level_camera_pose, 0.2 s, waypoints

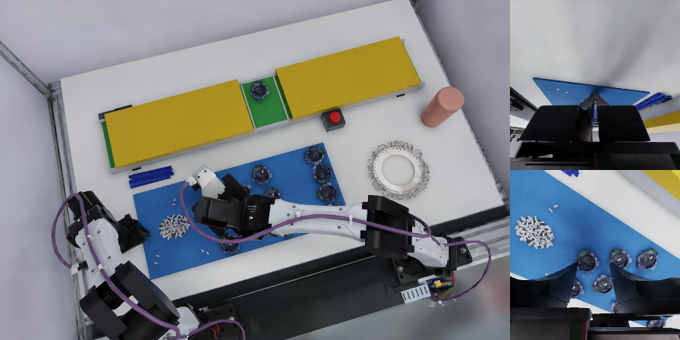R -77 1004 208, -39 80 45, 71 -5 70, 69. L -285 1032 140, 2 100 0, -50 1 87, 2. Camera 1052, 0 96 29, 100 0 0
R481751302461580545571495570069 L429758285502600500450501587002

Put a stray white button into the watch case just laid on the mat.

R478734314454577544569499572069 L434744286501600499451502587000
